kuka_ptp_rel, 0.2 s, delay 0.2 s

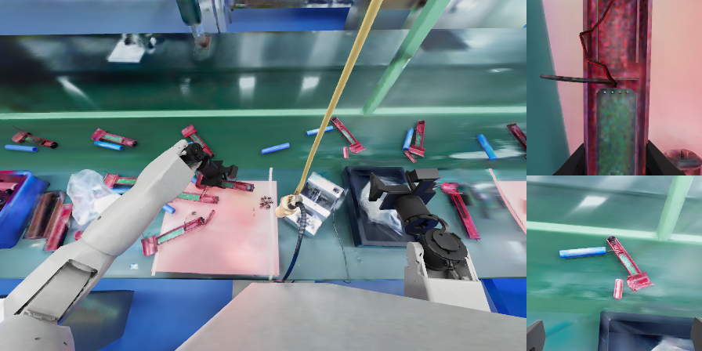R joints 35 -8 -11 145 -6 -37 3, 399 -292 292, 95 -4 -30, 0 -99 11, 89. L joints 15 47 -32 -101 -22 19 81, 477 224 73, -6 -33 -94, -99 15 1, 33. Torso joints -227. Base. Head 0 62. Camera 160 59 748, 46 1 -89, 1 -100 0

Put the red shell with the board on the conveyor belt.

L: PTP_REL {A1 5.99, A2 -5.57, A3 -2.50, A4 7.54, A5 -1.29, A6 3.28, A7 -0.22}
L: GRIP(27.3)
